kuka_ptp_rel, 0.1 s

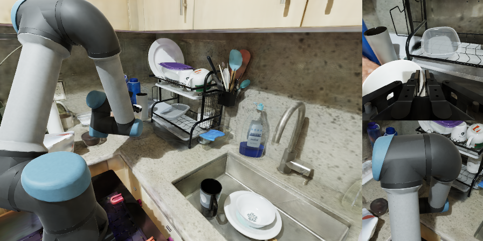R joints -142 -56 128 -224 -106 14, 443 432 335, 84 31 -45, 30 -95 -8, 8. Camera -14 -401 700, 62 66 -42, 73 -68 3

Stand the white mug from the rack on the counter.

PTP_REL {A1 0.28, A2 2.79, A3 -0.71, A4 -2.04, A5 0.02, A6 0.31}
GRIP(0.3)
